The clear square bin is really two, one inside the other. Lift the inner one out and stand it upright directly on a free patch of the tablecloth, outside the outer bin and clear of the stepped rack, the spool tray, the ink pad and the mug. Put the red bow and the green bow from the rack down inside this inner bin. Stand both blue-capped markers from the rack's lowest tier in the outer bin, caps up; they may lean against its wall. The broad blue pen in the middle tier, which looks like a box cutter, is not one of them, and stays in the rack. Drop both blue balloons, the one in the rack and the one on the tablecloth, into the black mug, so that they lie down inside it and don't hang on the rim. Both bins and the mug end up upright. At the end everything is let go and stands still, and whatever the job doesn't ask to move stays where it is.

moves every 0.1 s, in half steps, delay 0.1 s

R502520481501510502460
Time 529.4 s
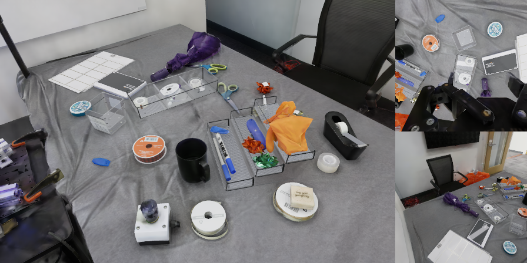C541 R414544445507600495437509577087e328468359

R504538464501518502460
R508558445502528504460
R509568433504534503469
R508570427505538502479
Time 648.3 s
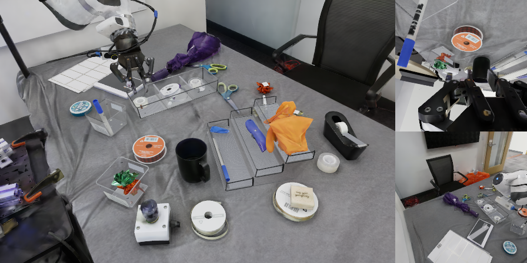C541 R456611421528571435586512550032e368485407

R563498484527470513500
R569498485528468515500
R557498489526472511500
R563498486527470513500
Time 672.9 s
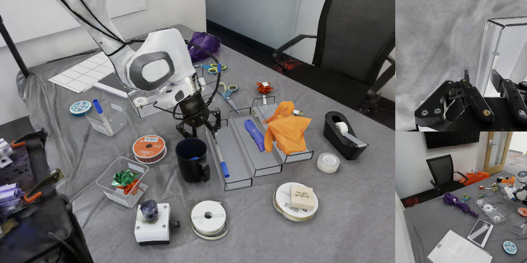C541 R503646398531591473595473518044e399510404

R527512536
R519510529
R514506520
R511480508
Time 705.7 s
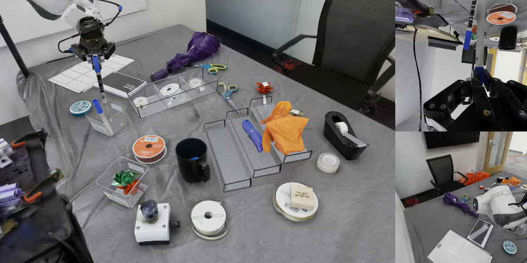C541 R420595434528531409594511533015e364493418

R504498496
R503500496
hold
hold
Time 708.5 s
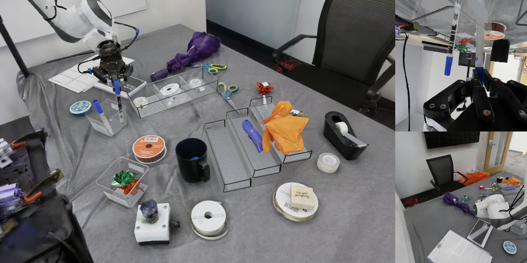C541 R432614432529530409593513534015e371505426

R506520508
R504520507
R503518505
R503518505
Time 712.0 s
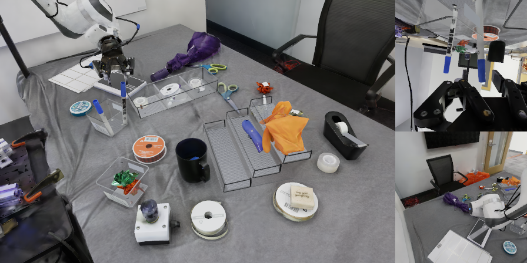C541 R430610442528532410593512534056e368507428

R479416569498502501531
R484428553498502501522
R489456532498502501514
R493478517498502501505
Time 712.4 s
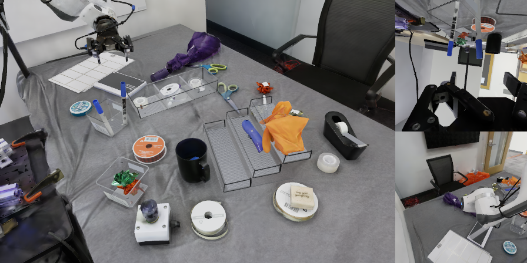C541 R428598451529532410593512534087e365507429

R495494507
R495498503
R495500503
R495500503
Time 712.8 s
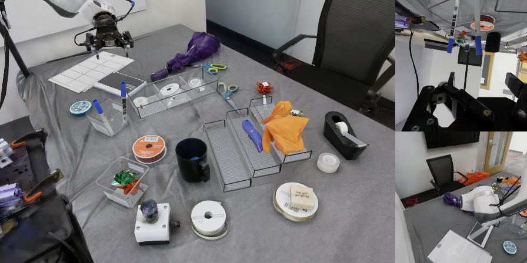C541 R428598451529532410593512534087e365506429

R495500503
R497502504
R500504504
R502504504
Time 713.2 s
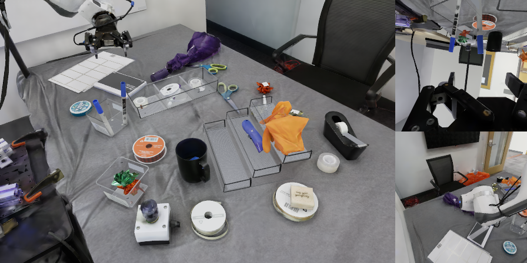C541 R427597452528532409593512533087e365507429

R501504502
hold
hold
hold
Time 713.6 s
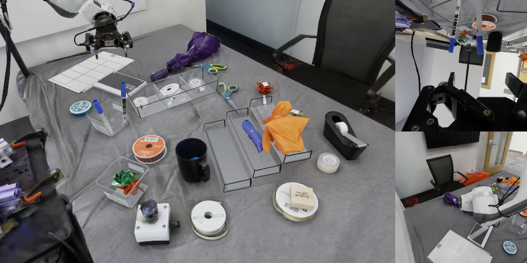C541 R427598452528531409593513533087e365507429

hold
hold
hold
hold
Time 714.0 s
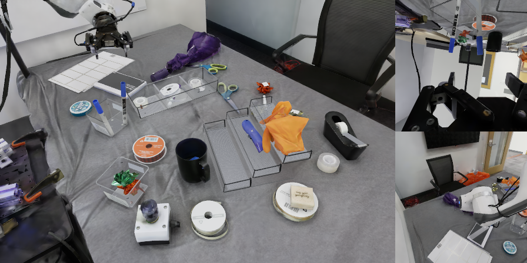C541 R427598452528531409594512533087e365508429

hold
hold
hold
hold
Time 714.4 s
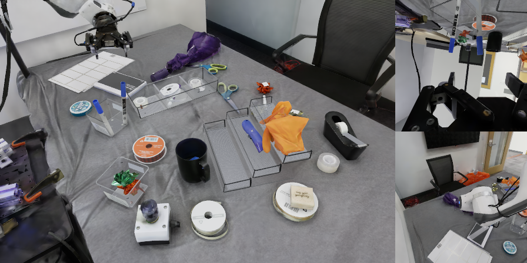C541 R427598452528531409594512533087e365508429

hold
hold
hold
hold
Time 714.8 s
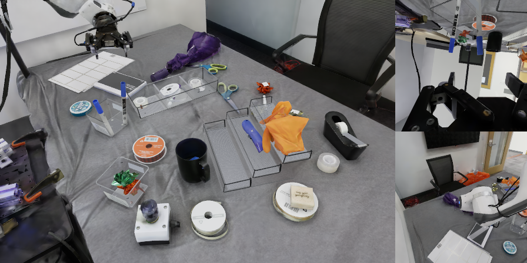C541 R427598452528531409594512533087e365508429

done
